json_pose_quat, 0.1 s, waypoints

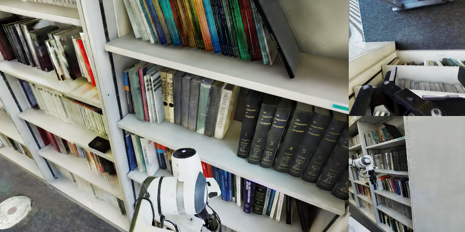R 405 79 334, -10 -24 -97, 12 96 -25, 88. Camera 13 -2 1145, 72 33 -61, 42 -91 1
{"arm": {"position": [0.405, 0.079, 0.334], "rotation": [0.042, -0.064, -0.989, 0.125], "gripper": 0.088}}

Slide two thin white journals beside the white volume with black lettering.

{"arm": {"position": [0.421, 0.117, 0.374], "rotation": [-0.015, -0.075, -0.974, 0.214]}}
